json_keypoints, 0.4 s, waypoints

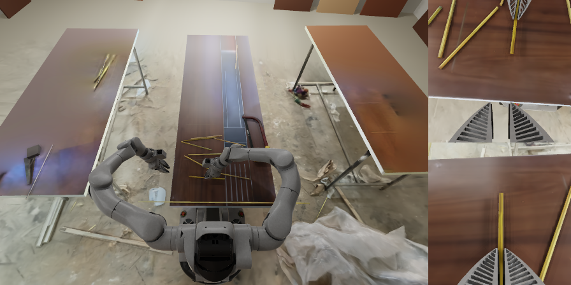R 482 47 30, 3 41 -91, 100 -6 1, 6. L 508 300 77, 3 -42 -91, -100 -8 1, 25. Camera -179 18 1380, 57 -1 -82, 0 -100 2
{"right": {"points": [478.0, -2.0, 139.0, 468.8, 48.2, 29.6, 495.2, 46.6, 29.8]}, "left": {"points": [504.9, 350.2, 185.5, 485.9, 297.7, 76.9, 530.6, 301.3, 76.6]}}

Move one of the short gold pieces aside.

{"right": {"points": [477.2, -1.7, 133.5, 470.9, 47.8, 23.9, 490.9, 46.4, 24.0]}, "left": {"points": [505.1, 350.3, 185.4, 485.3, 297.8, 76.8, 531.6, 301.6, 76.5]}}
